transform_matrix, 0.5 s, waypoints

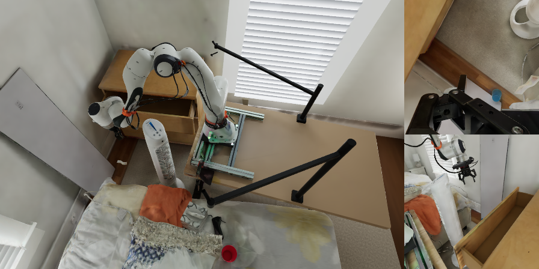R 571 185 855, 1 -26 -96, -63 75 -21, 87. Camera -160 864 2065, 15 -55 -82, -96 -27 0
matrix: -0.775 -0.631 0.010 0.571 -0.611 0.746 -0.265 0.185 0.160 -0.211 -0.964 0.855; gripper: 0.087

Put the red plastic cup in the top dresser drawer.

matrix: -0.456 -0.867 -0.199 0.437 -0.856 0.489 -0.168 0.392 0.243 0.094 -0.966 0.888
